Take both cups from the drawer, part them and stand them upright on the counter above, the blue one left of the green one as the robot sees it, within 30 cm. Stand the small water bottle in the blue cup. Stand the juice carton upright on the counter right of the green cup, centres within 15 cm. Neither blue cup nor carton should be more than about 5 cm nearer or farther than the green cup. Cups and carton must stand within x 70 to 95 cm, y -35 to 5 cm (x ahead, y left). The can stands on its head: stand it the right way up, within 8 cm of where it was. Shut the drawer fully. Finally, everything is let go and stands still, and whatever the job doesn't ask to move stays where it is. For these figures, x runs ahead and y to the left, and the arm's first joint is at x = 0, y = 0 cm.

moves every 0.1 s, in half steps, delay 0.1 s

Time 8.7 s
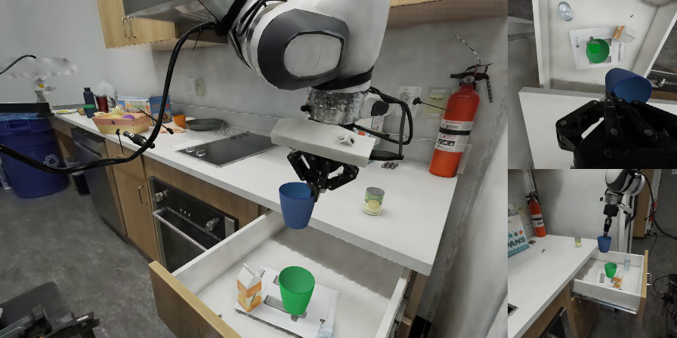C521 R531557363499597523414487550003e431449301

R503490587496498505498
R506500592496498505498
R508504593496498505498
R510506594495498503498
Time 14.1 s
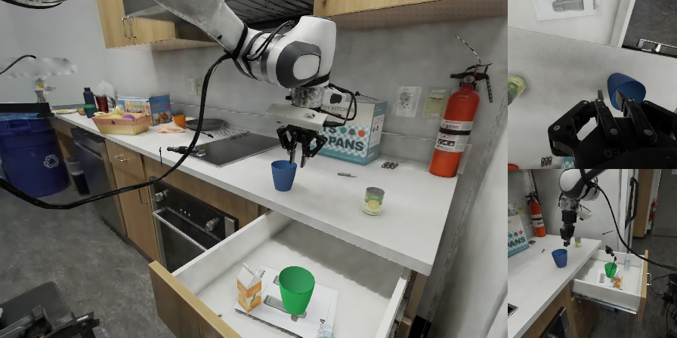C521 R532561413498598520416487552028e446467324

R487546403503504500500
R488542406504506498500
R486540408506506499500
R488536406504506498500
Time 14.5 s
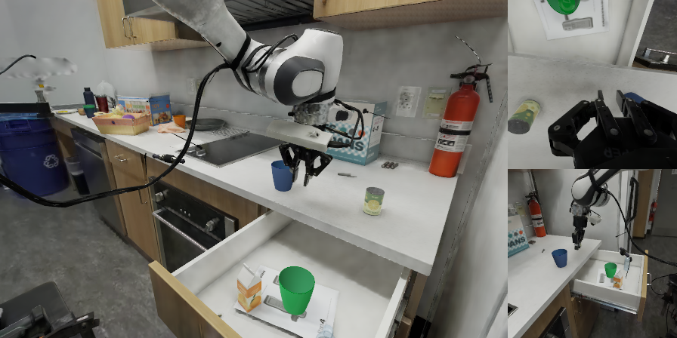C521 R532569402498598519417487554028e445464319

R488536406505506497500
R488536406505506497500
R488536406505504497500
R489536404505504497500
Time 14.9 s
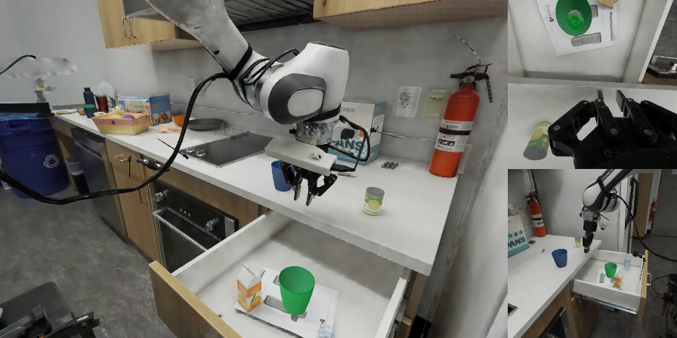C521 R531576387498598519419487557028e444460315

R490534406505506497500
R492534407504506498500
R492536407504506498500
R494536408505506497500
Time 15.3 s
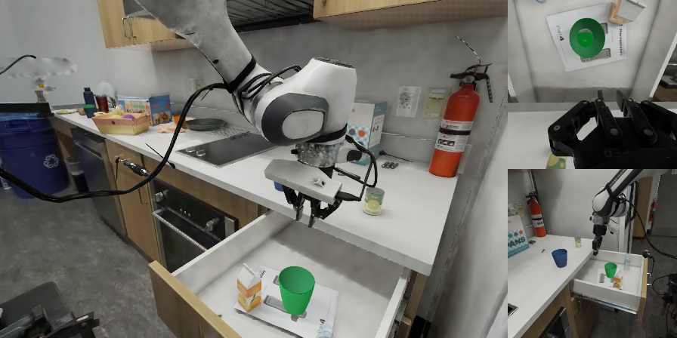C521 R531583374498598520421487559028e444459311

R494536408505506497500
R494522434504504495500
R496518438504504495500
R495514445504504495500
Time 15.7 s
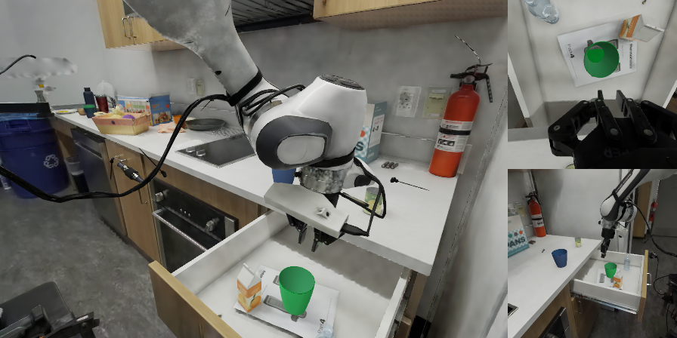C521 R530589363499598520422486561028e444458308

R497516446504504495500
R496510456504502495500
R498508460
R500506464504502495500
